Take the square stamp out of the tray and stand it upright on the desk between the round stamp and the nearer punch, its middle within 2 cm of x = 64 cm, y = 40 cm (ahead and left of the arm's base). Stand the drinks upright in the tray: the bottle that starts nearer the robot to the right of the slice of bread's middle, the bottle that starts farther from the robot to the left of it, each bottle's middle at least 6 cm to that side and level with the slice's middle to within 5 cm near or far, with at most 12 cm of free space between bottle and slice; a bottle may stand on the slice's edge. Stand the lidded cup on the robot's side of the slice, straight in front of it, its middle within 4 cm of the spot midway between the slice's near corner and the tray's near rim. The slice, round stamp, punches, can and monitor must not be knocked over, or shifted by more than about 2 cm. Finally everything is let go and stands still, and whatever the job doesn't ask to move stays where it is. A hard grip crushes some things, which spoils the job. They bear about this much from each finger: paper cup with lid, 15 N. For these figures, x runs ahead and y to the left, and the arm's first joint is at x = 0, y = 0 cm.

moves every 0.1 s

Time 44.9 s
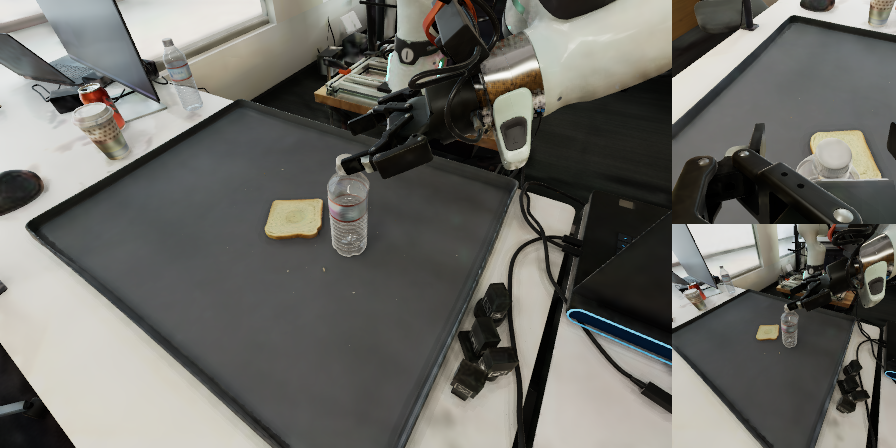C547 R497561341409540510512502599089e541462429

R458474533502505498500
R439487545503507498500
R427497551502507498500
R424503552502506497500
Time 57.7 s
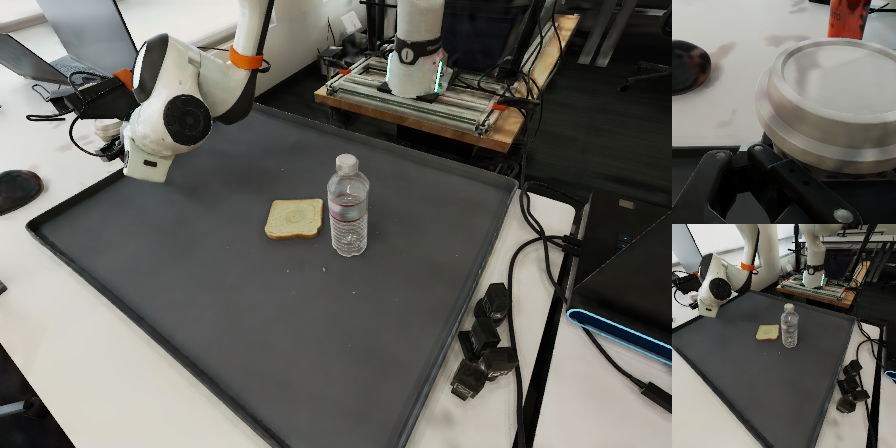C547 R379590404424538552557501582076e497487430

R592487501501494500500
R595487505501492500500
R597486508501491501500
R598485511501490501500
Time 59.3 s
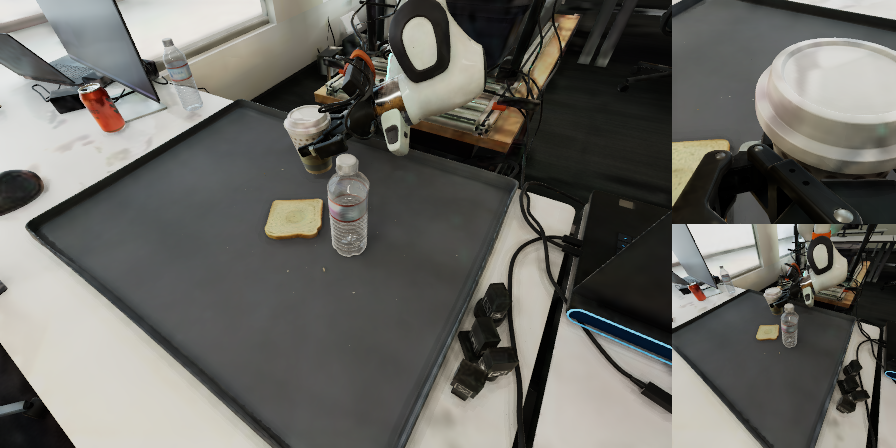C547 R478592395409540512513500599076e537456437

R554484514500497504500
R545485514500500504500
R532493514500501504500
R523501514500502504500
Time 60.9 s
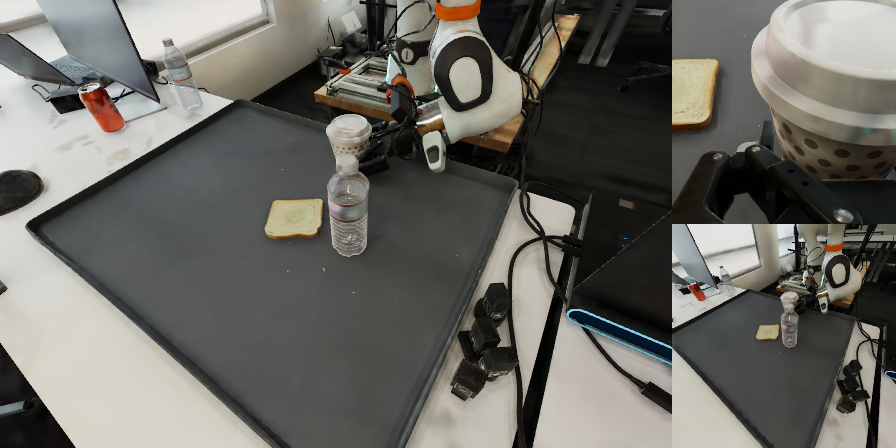C547 R495605397409541511512499599083e541464426

R497493505500500504511
R497493505500500504500
R498494505500500504500
R499496505
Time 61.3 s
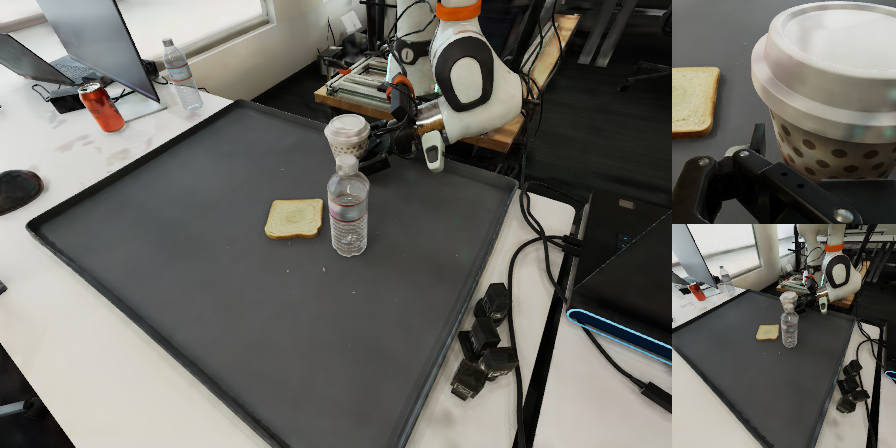C547 R494604397408538511512500599089e541464426

R500497505
R500499504
R500499503
R500499502
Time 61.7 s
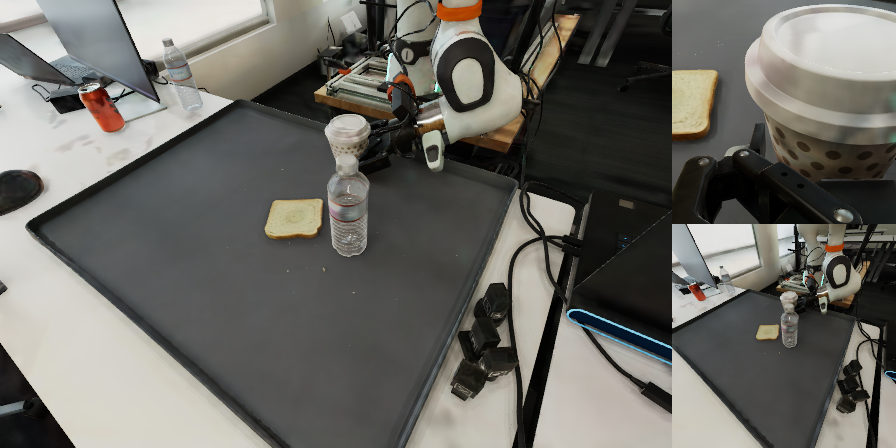C547 R494604398408537511511500599089e542465426

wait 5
R505497500
R509495499
R522490498
R534485496
R543477494
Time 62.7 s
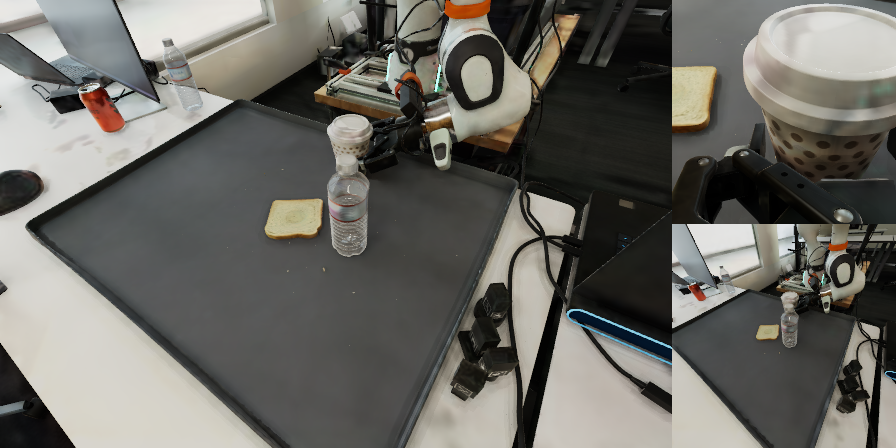C547 R500602398408537511512500599089e544464427

R546472492
R540464493501501499500
R533457494502502499500
R521446495502504498500
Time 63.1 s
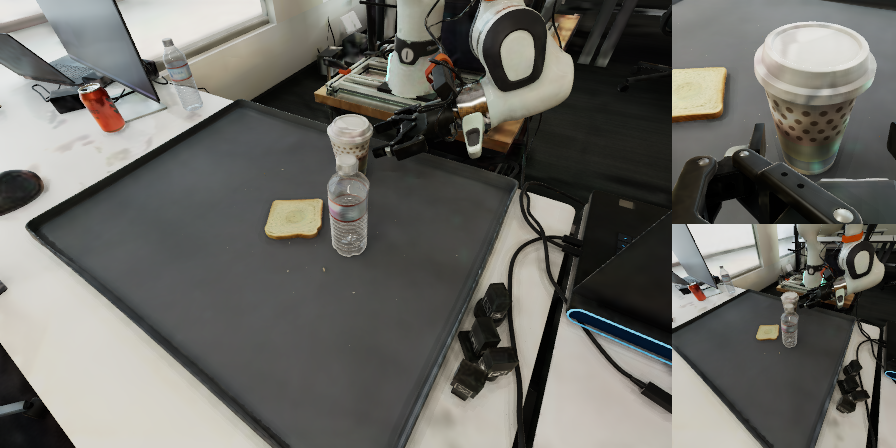C547 R512594397408536512514501599089e549459432

R513437496501506498500
R503432499501507498500
R497429503501507498500
R485438513501507497476
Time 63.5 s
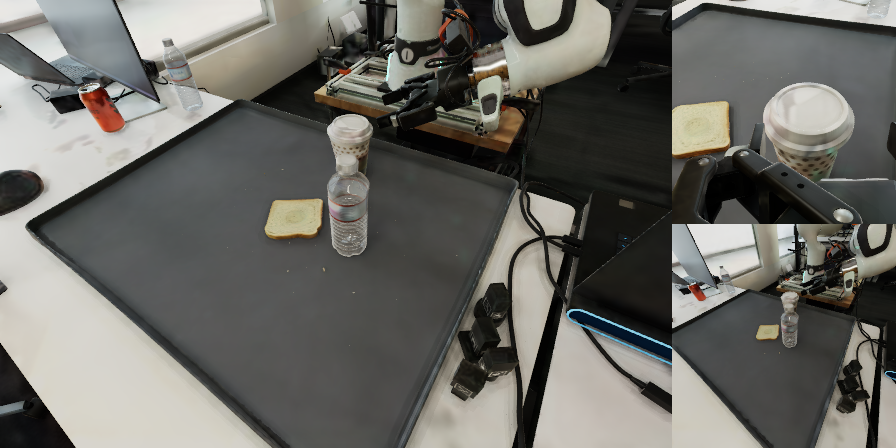C547 R513576396409537519522502598088e551451445

R475448521501507497476
R458464533501507497479
R446477542502507497489
R436489548501508496500
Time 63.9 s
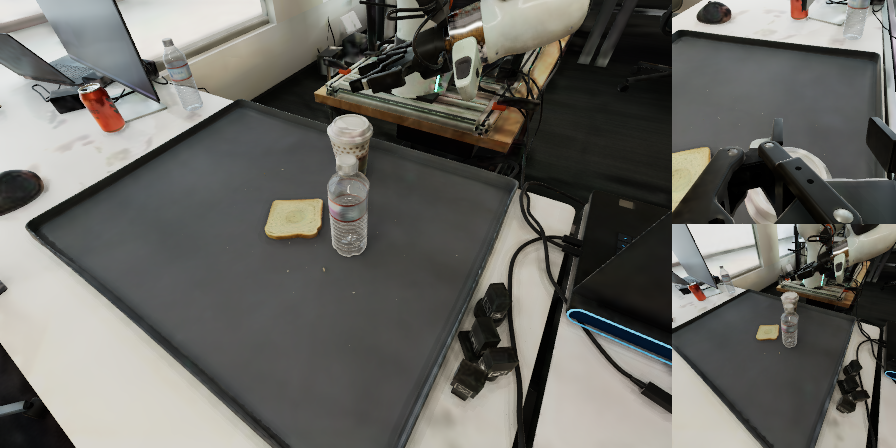C547 R504565403411536527529502596065e550445458

R431496548501506495500
R429499548500505495500
R429499548500505495500
R430499547499505496500
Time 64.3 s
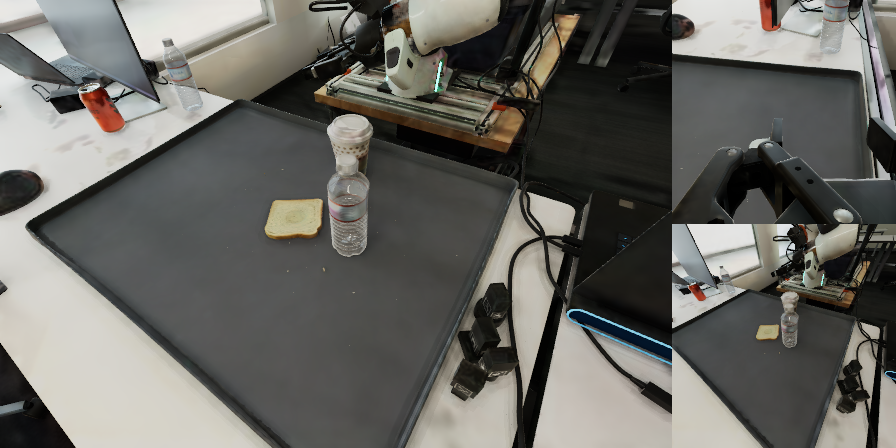C547 R480564421415537537540501592066e546443468

R430499546499505496500
R430499545499505496500
R430500545499505495500
R429500545499505496500
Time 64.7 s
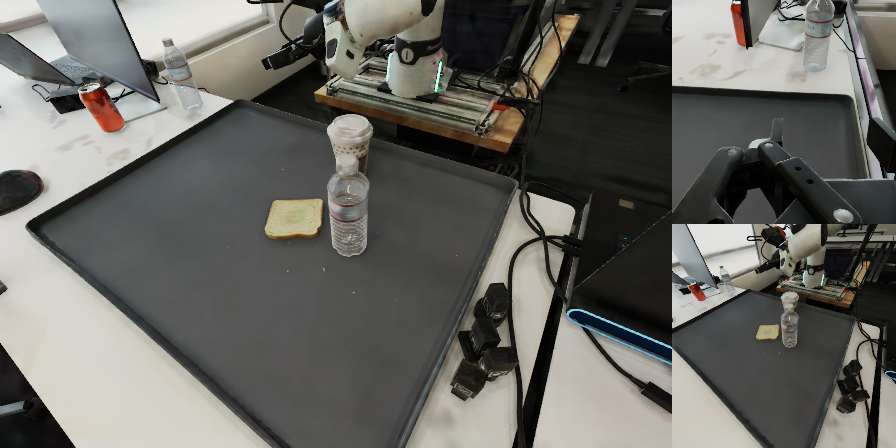C547 R459563436418538543547501588066e543442473

R429500545499505496500
R428500544499505496500
R427500542500505496500
R426501540500504496500
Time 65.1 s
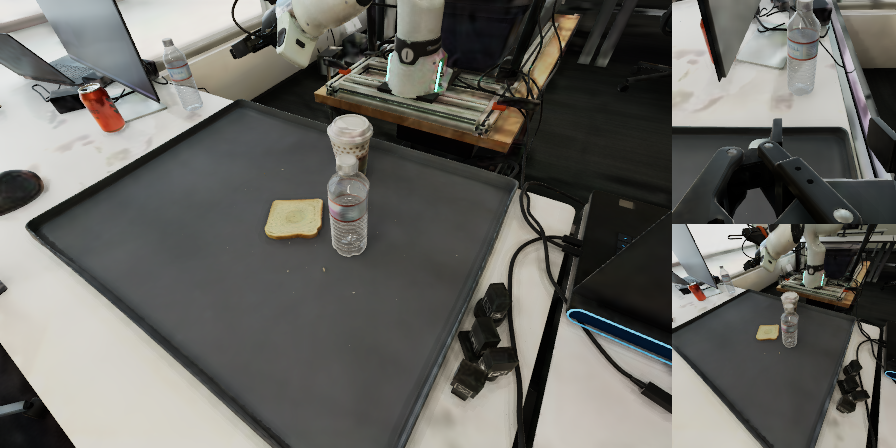C547 R439563452422540549554502584066e538442476

R425504538500504497500
R425508537501502497500
R426510536501501497500
R428512535502500497500
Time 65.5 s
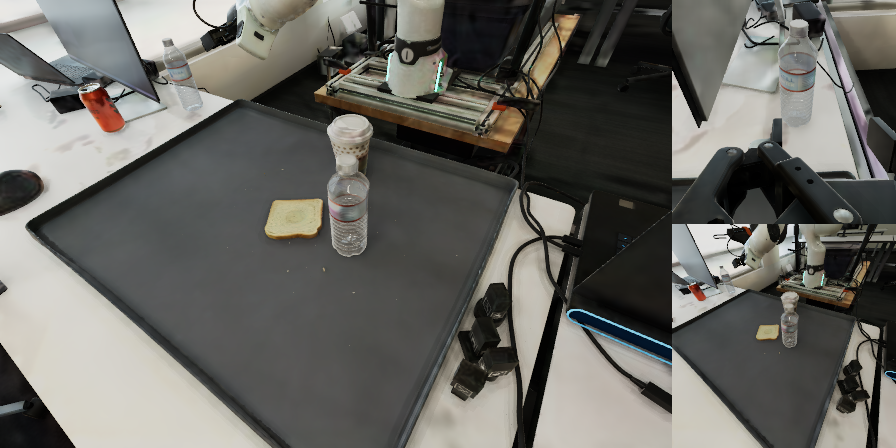C547 R420562465425541552558503581066e531444474

R429513534502499497500
R435513529502498497500
R441513525501497497500
R454512517501497498500
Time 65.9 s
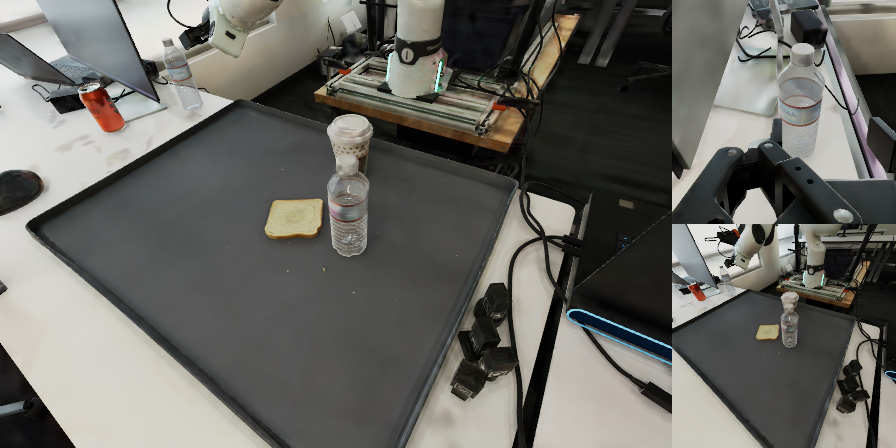C547 R405564475426541553559501581066e522446470

R464510511501497498500
R476508504501497498500
R483507499500497499500
R487506497
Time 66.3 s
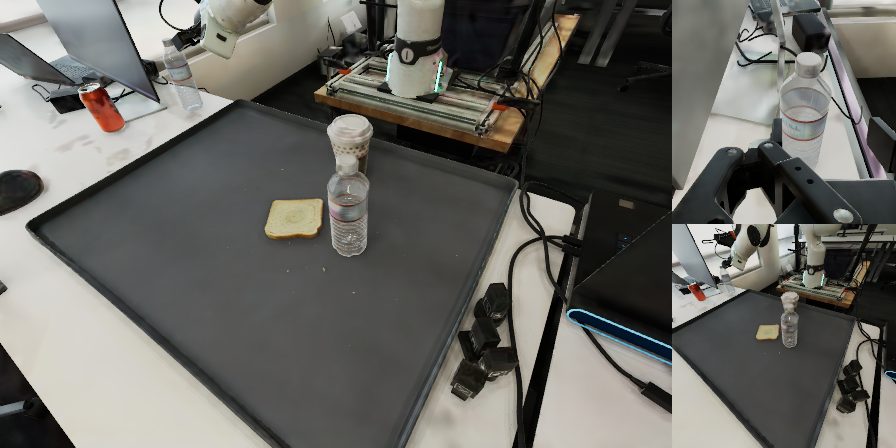C547 R400565478426541553559500581066e518448469

R489505497
R490504498
R490504498
R491504499
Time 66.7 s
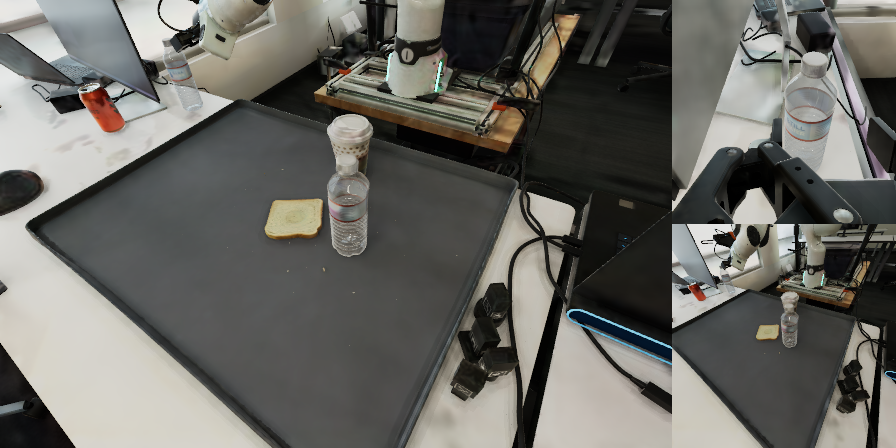C547 R398566477425541552557500582066e517449468

R494503500
R497502499
hold
hold
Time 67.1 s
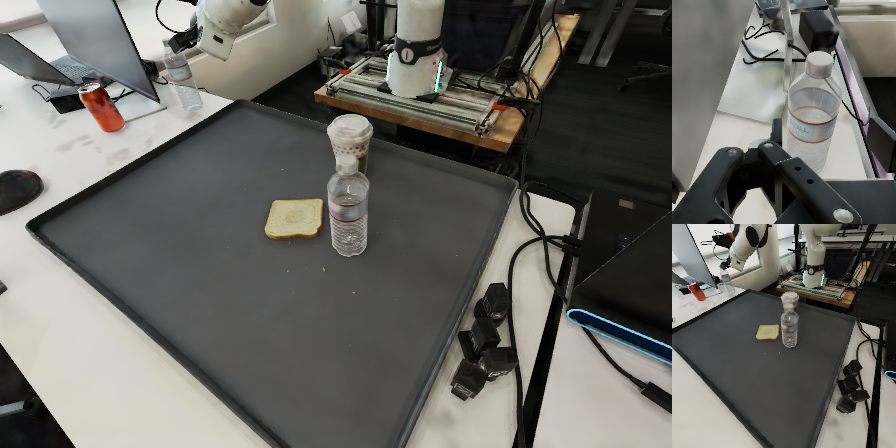C547 R397567477425542551557500582066e516449468

hold
hold
hold
hold
hold
R501499501
R501499501
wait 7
R498499503
R495499506
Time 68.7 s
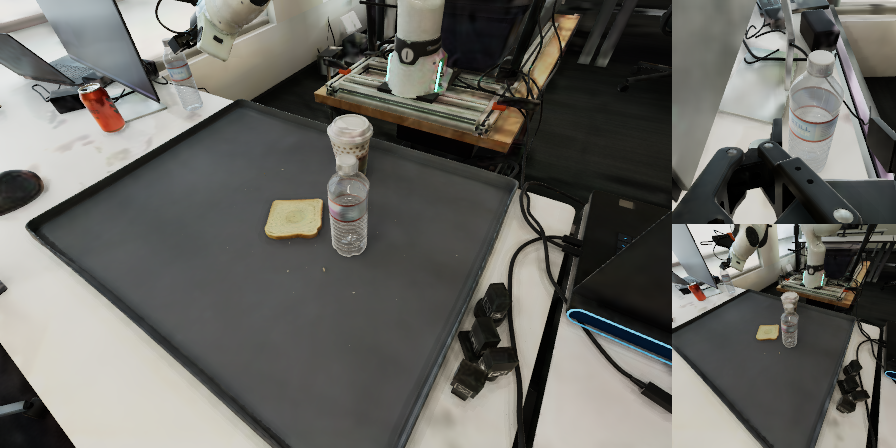C547 R397567477425542551557500582066e516449468

R486500513
R477501519
R469503523
R464507525
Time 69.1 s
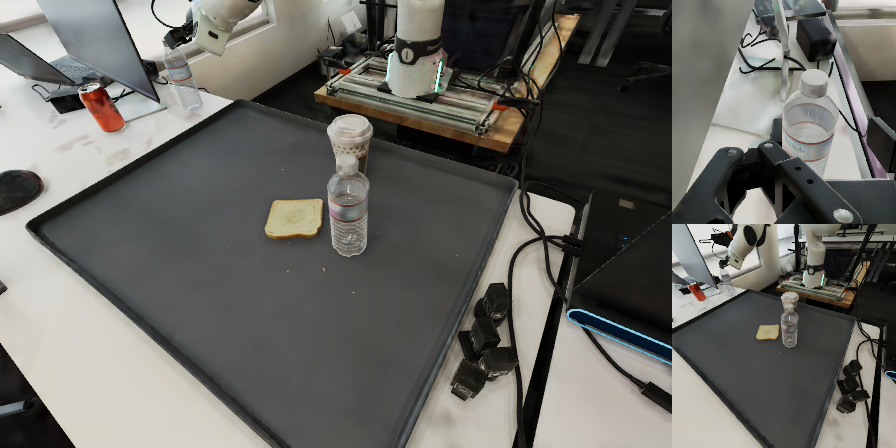C547 R392565483425541552557501582066e514450469

R463510524
R463512521
R465513517
R466512514
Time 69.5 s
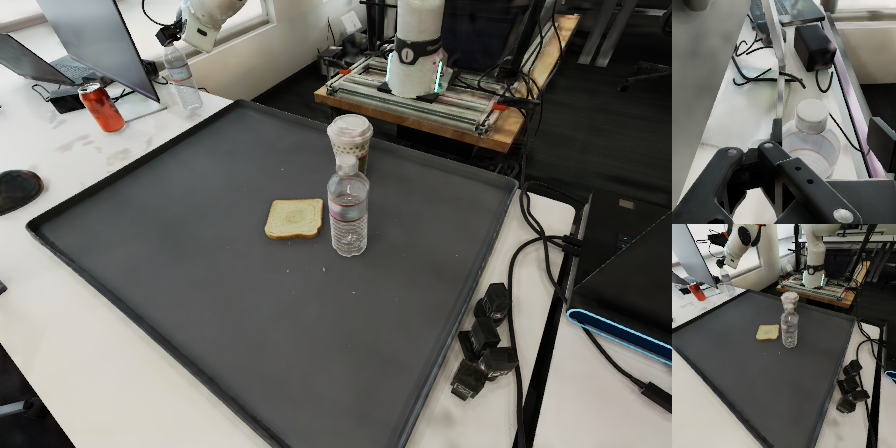C547 R384566490425541552558501582066e509453468

R472511510
R477510506
R483509502
R488508500
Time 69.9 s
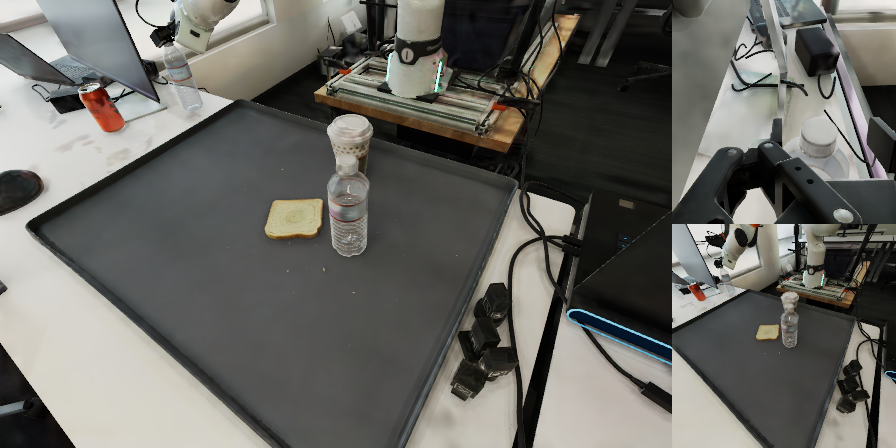C547 R380567493425541552558500582066e505455468

R491507499500499499460
R493506499500499499460
R494506499500499499460
R494506499500499499460
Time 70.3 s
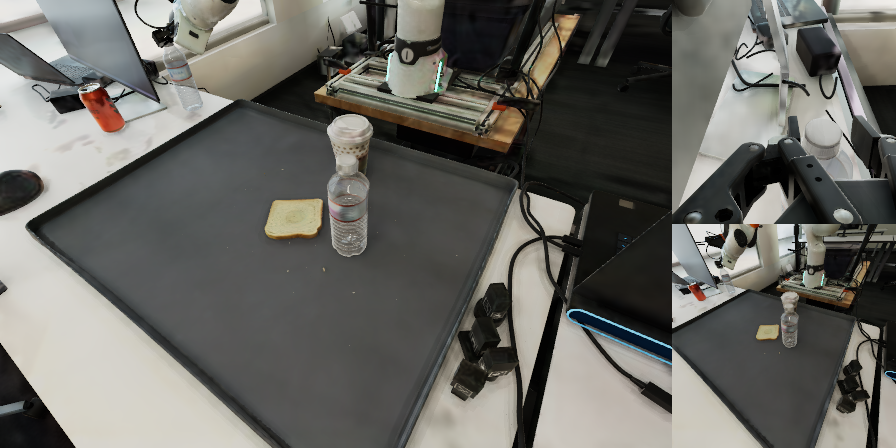C547 R379567493425541552557500582040e504456467

R495505499500499499460
R496503499500499499466
R498502498500499499473
R499502498500499499474
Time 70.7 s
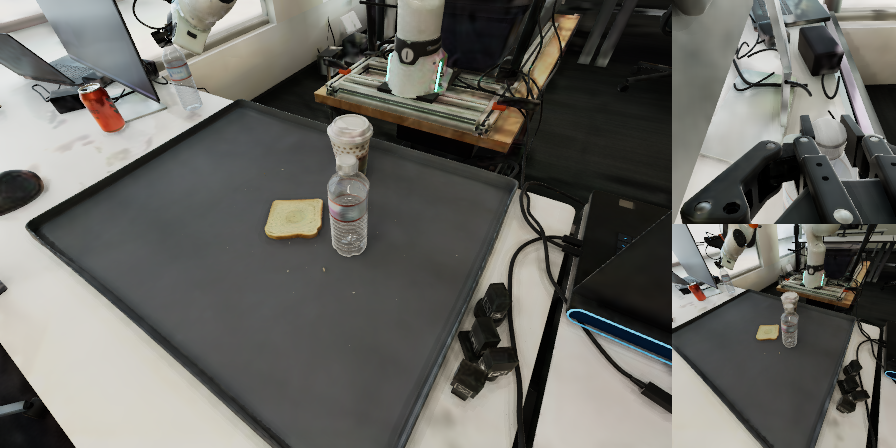C547 R377568493425542552557500582027e503457467

R501502497500500500474
R501502498
R502502498
R502502499
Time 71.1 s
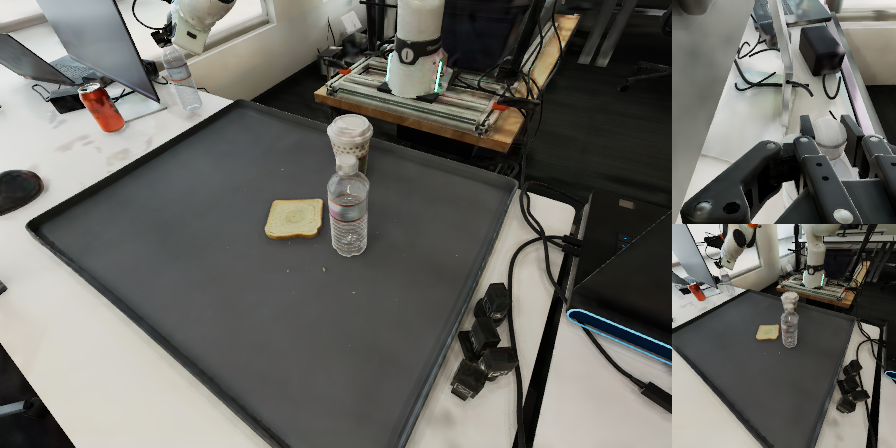C547 R377568493425542551557500582027e503457467

R502502499
R502499499
R502496499
R502486499
R502477500
R502468500
R502460502
R503460503
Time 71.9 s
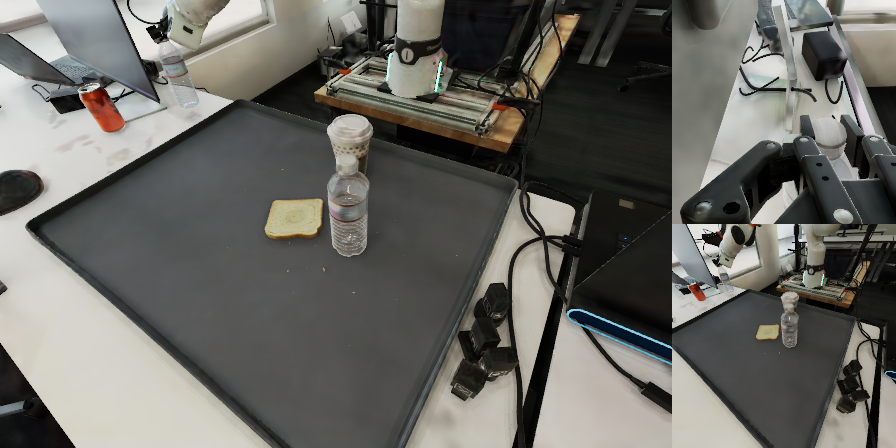C547 R376564491425542551557501582027e505455467

R504465504
R506475505
R507482505
R508487505
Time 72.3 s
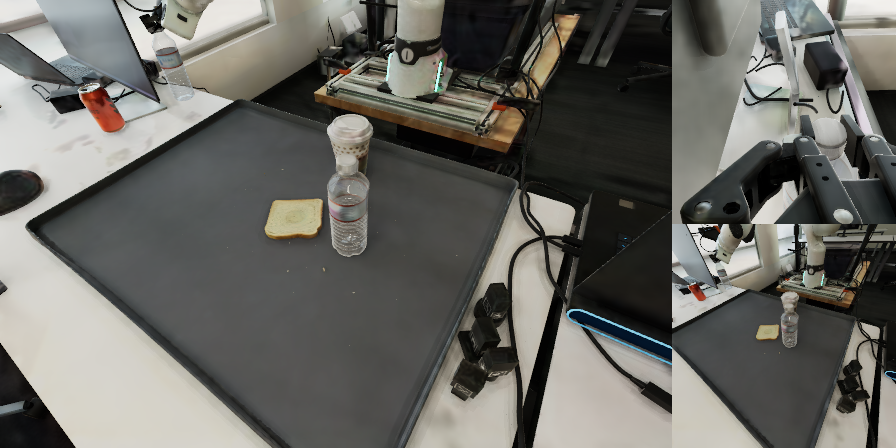C547 R375559491424541551556501583027e507454469

R508489505
R508489505
R508489505
R508490504
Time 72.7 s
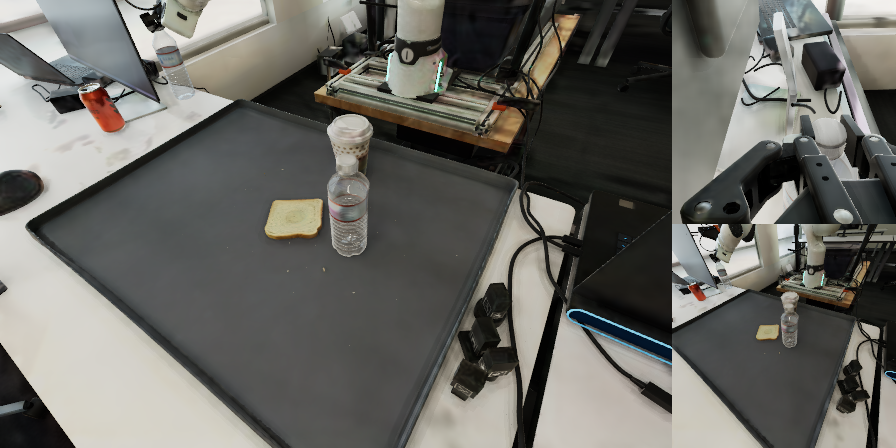C547 R376558492425542551557501582027e508453469

R507492503
R505495502
R503498502
hold
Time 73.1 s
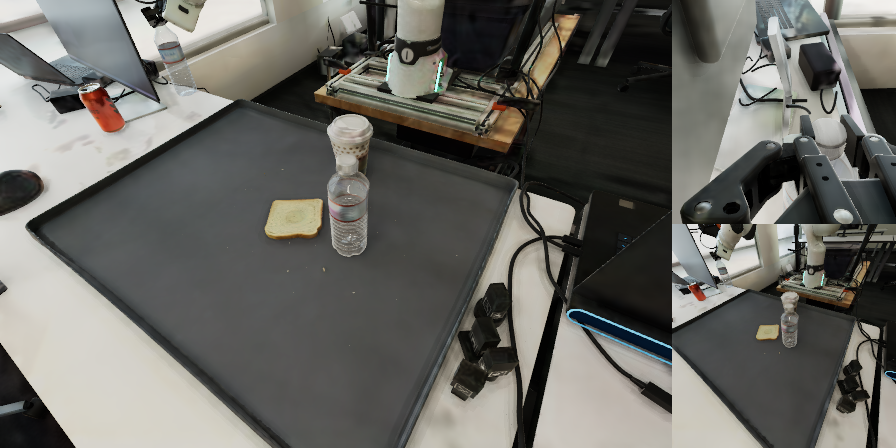C547 R378556492425542551557501582027e511451471

R499502501
R498501500
R497501500
R497501500
R497501500
R497501500
R497501500
R497501500
R497501500
R497501500
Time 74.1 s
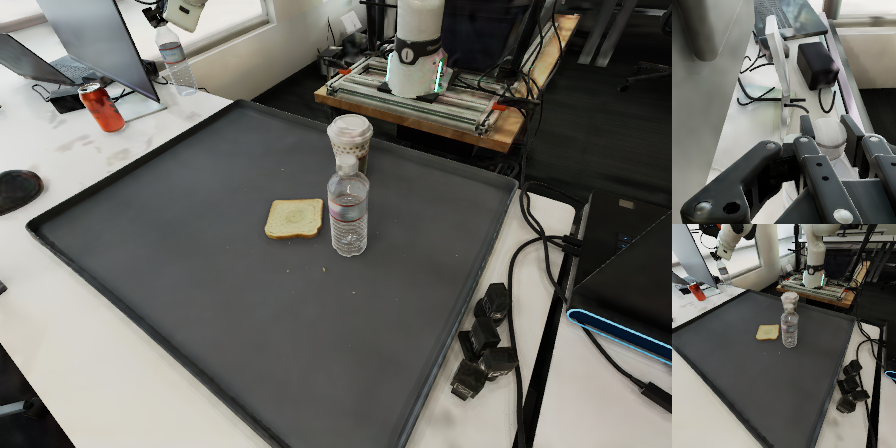C547 R378556493426542552557500582027e511451471

R497500499
R497500499
R498499499
hold
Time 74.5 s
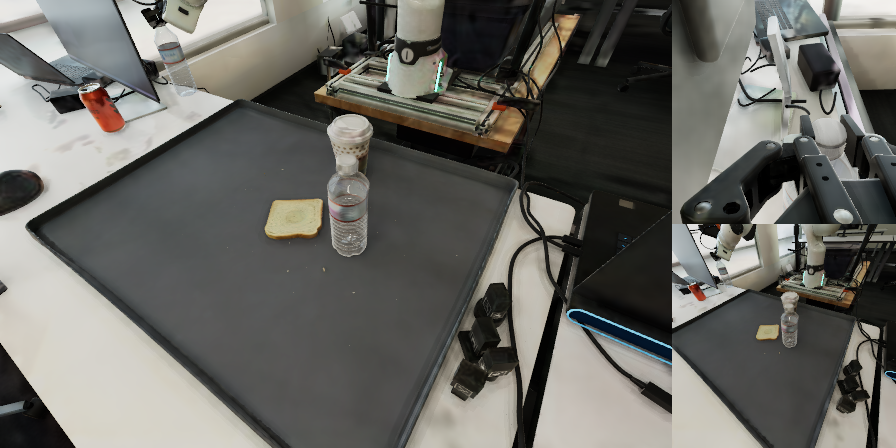C547 R378556492425542552557500582027e510452470

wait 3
R504500498
R507500496
R517500489
R527501483
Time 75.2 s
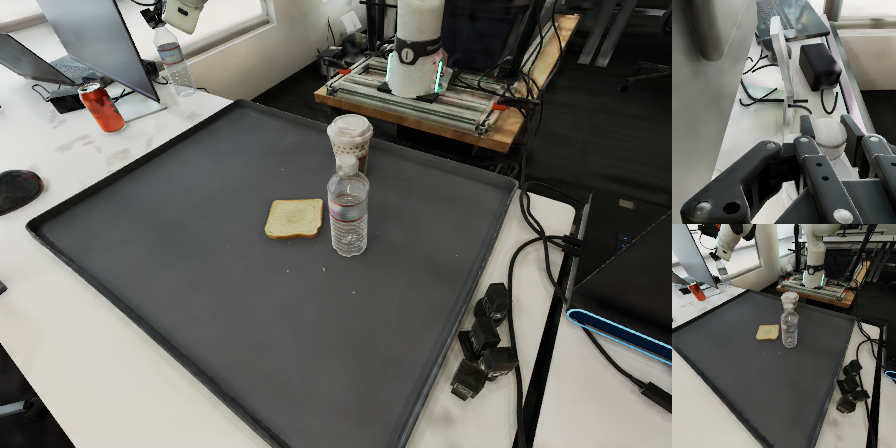C547 R378556491425542552557500582027e511452470

R543500474
R555497468
R565495464
R571493463
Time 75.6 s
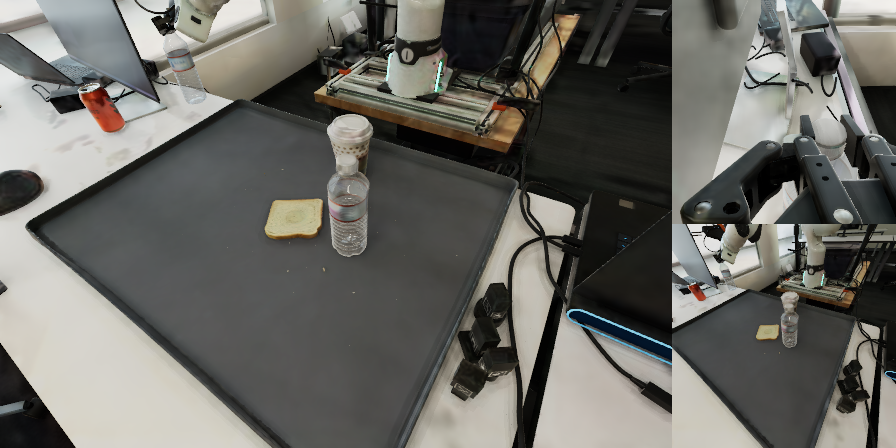C547 R389558481425541552557499582027e517449470

R572493461499498500490
R571493460
R566493456499495500490
R562494453499493500490
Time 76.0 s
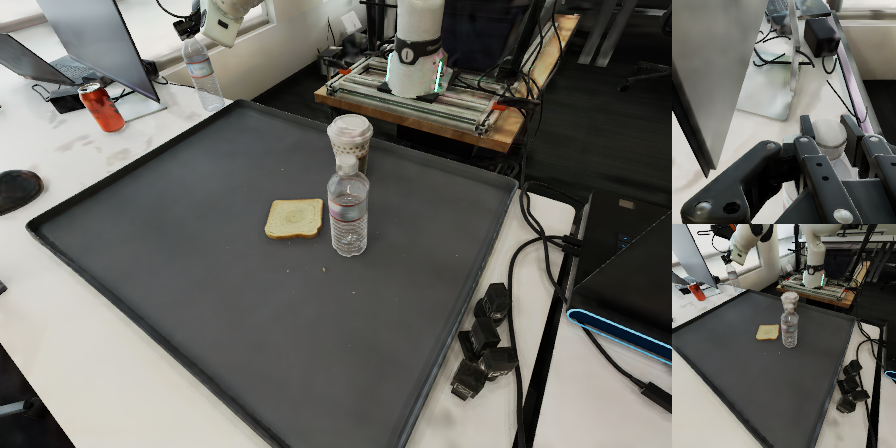C547 R404558469424541551556499583027e526445472

R556494447499490500490
R552495443499488500490
R546495437499485500490
R542495433499482500490
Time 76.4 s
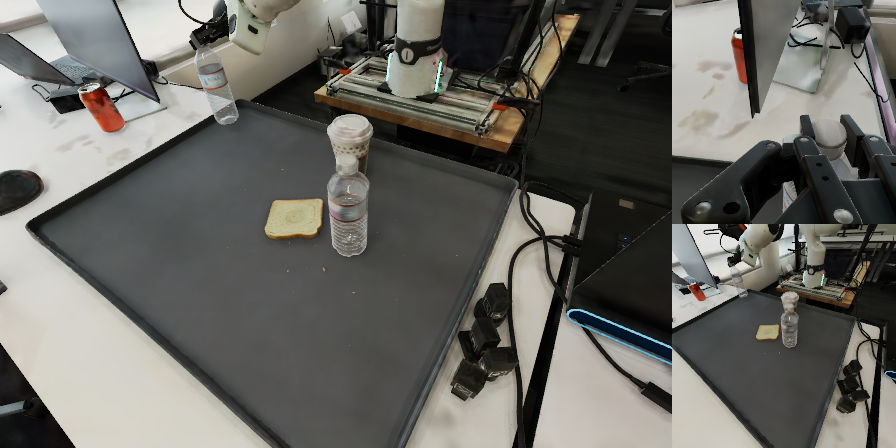C547 R419557447418542539543499590027e533443474

R537495430499480500490
R534496427499479501490
R531497424499477500490
R530498422499476500490
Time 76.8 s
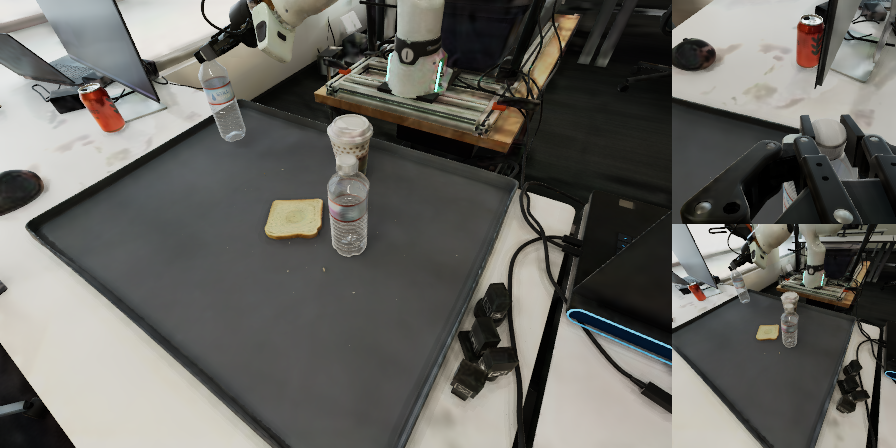C547 R428557424412542522524499597027e536443472

R528499420499476500490
R526500418499476500490
R523501420499478499490
R520504424499480499490
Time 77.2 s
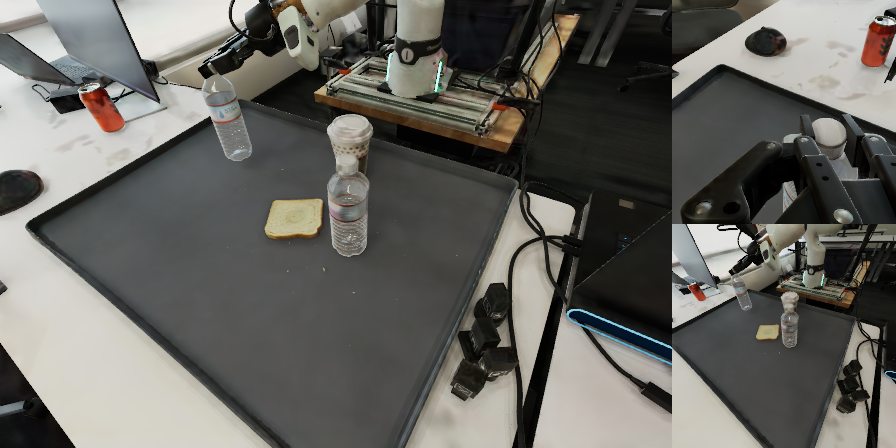C547 R436555401409541502502499600027e537443469

R516505433499485498490
R514506441500489498490
R511510451500493498490
R509514459500496498490
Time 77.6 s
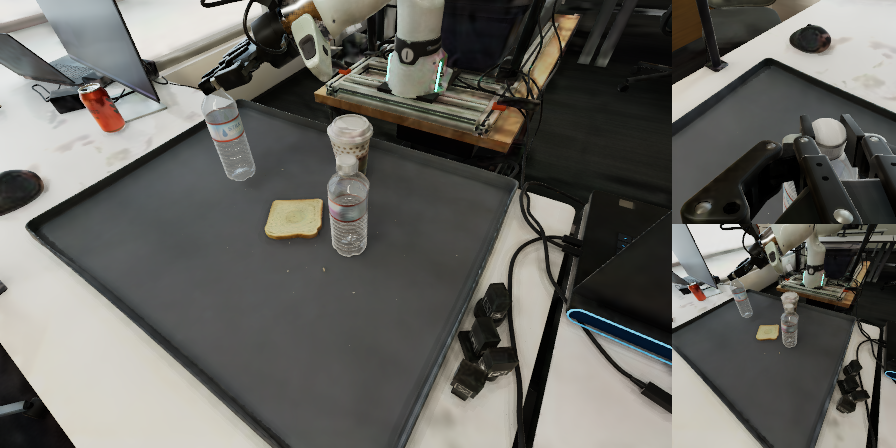C547 R441556384409541493492500600027e535445463

R506523473
R502530483
R500531492
R499529495
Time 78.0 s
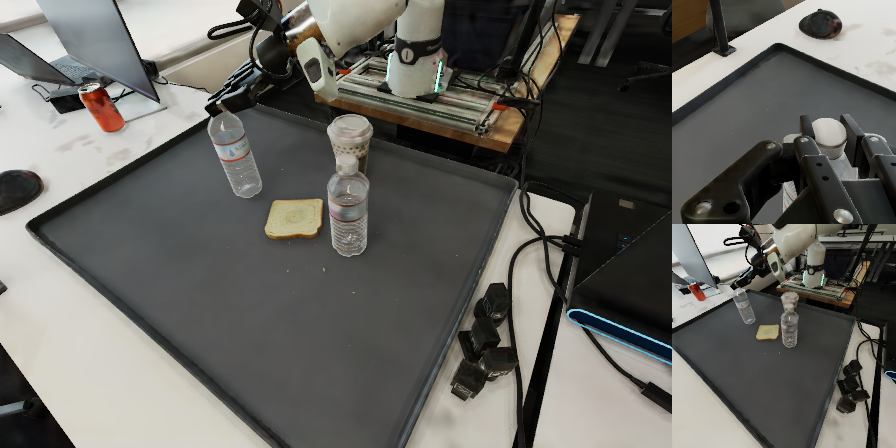C547 R442564380410543493492500600027e532447457

R499521495
R499513495
R499506495
R500503495
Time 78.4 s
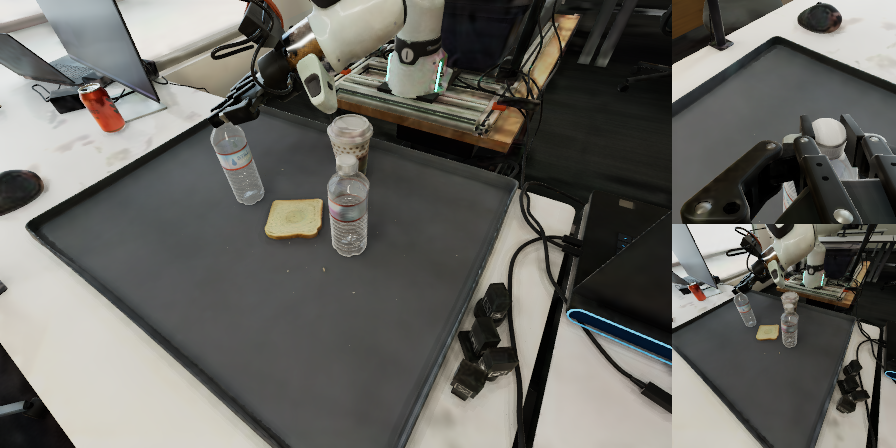C547 R442567380410543494493499600027e530449453

R501503496499498501540
R501503496499498501540
R501503496500498501540
R501502496500498501540
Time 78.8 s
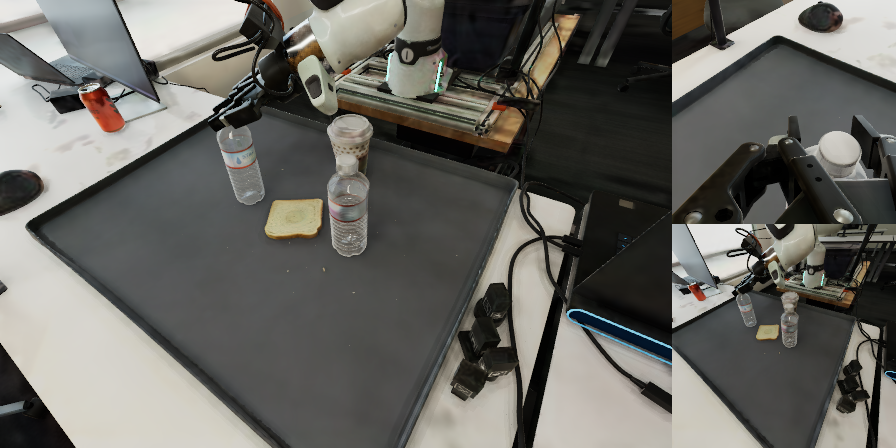C547 R442568379410543493492499600048e530449453

R500501497500498501540
R499500498499499501537
R499499500500499501528
R499499501500500500519
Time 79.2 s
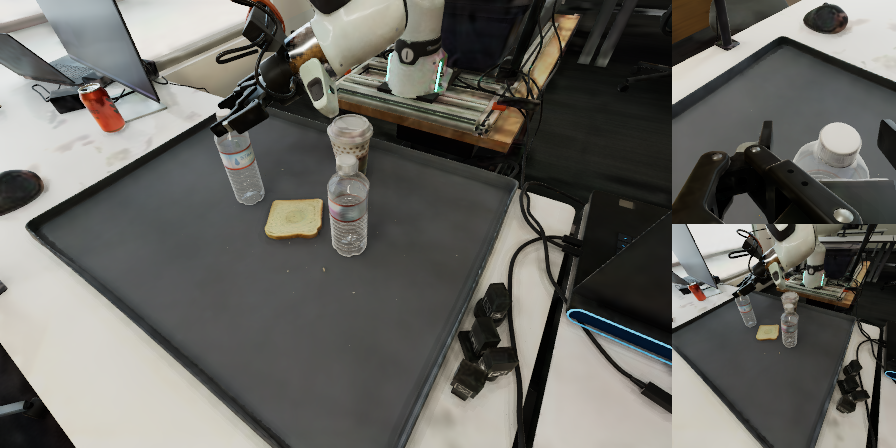C547 R442568378410542492491500600083e530449452

R499499501500500500510
hold
hold
hold
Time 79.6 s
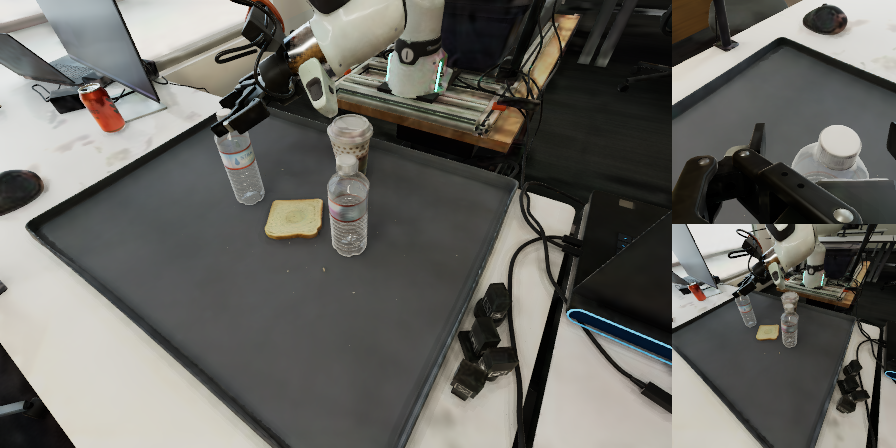C547 R442568379410542492491500600089e530449452

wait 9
R504495501
R507490501
R516476502
R524463504
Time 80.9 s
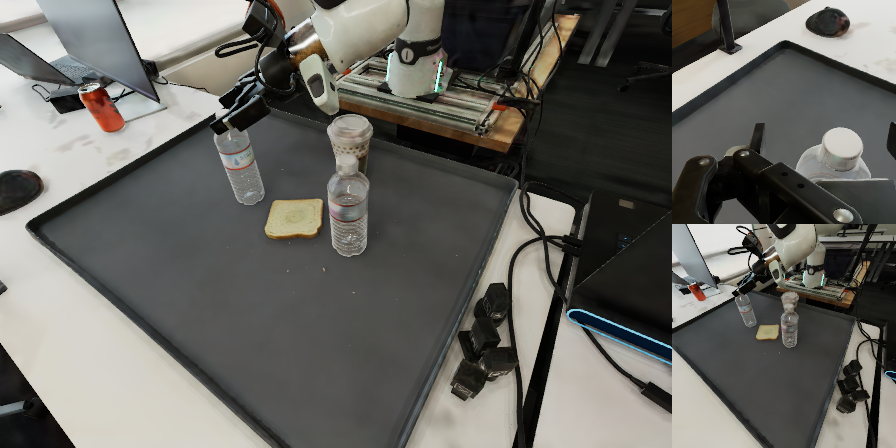C547 R443565377409541491490501600089e532448454

R533452508
R539445512
R538447514
R535451517
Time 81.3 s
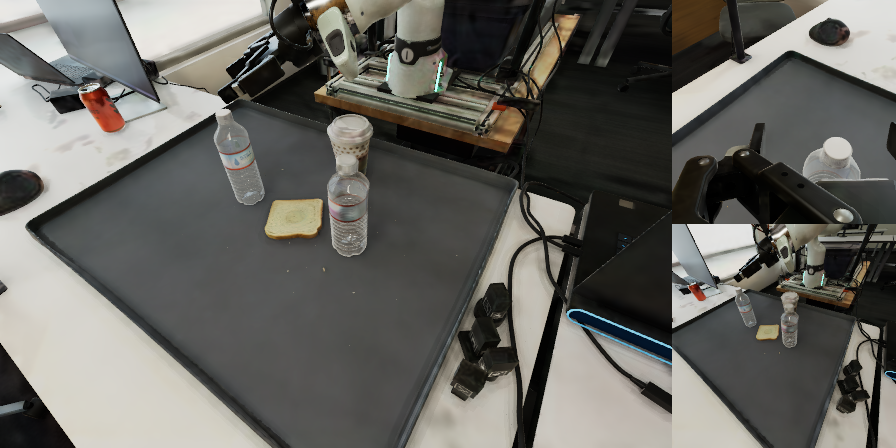C547 R452551376410542490490503599089e539444464

R527464518503501500500
R520475517503501500500
R513487515504501500500
R508495513504502500500
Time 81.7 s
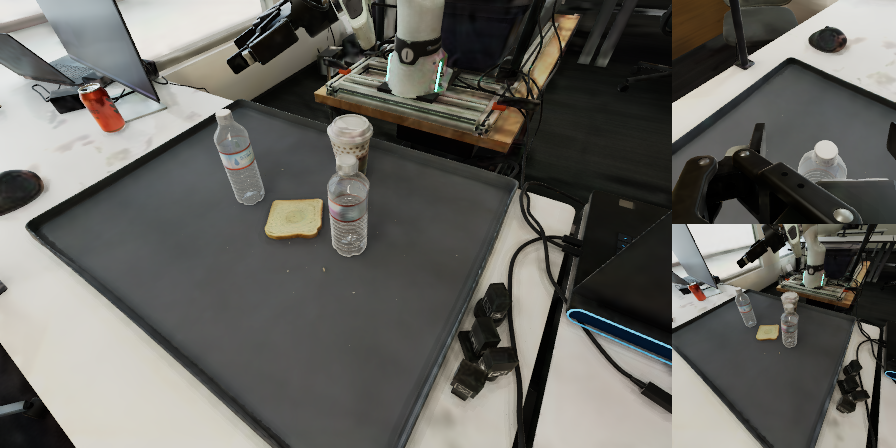C547 R457543377410542489489503599089e544442473

R505499511504502500500
R504500510503502500500
R504500509503502500500
R504500509503502500500
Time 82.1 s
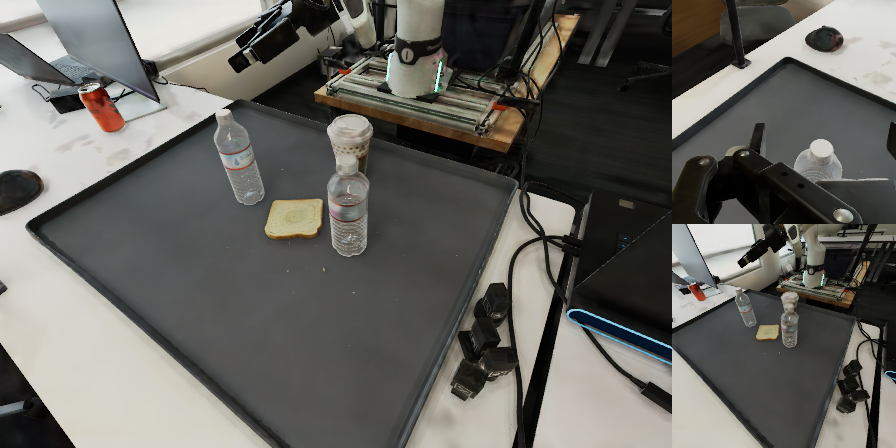C547 R457543379410542490490502599089e544442473

R504499507
R503498505
R501498503
R500499502
